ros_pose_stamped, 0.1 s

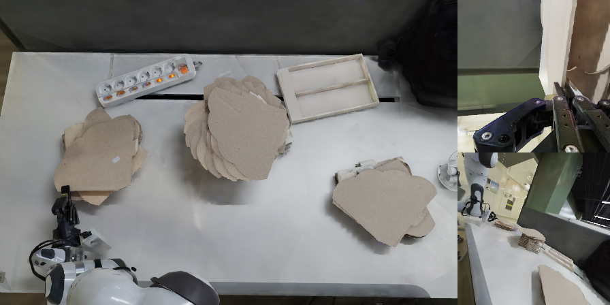R 496 611 88, 97 18 -16, -15 -3 -99, 5. Camera 255 167 1193, 30 0 -95, 0 -100 0
pose: {position: {x: 0.4963, y: 0.6109, z: 0.0883}, orientation: {x: -0.583, y: 0.487, z: -0.416, w: 0.499}}
gripper: {position: 0.0049}

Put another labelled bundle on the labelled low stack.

pose: {position: {x: 0.4963, y: 0.6109, z: 0.0870}, orientation: {x: -0.592, y: 0.493, z: -0.409, w: 0.489}}
gripper: {position: 0.0175}
